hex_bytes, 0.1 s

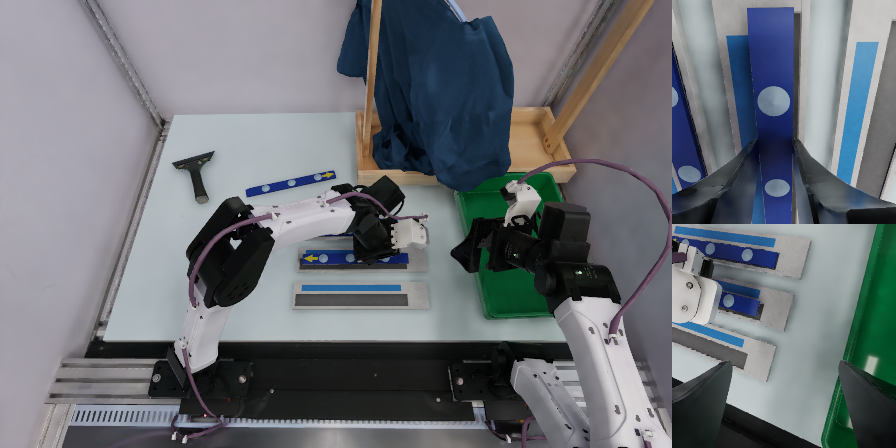R 262 686 351, -40 60 70, 92 29 27, 88. L 68 812 396, 39 92 2, 1 2 -100, 25. Camera 858, -2 86 51, 100 2 0

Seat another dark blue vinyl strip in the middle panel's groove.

8008008008008008000008048007FC800800800FFF
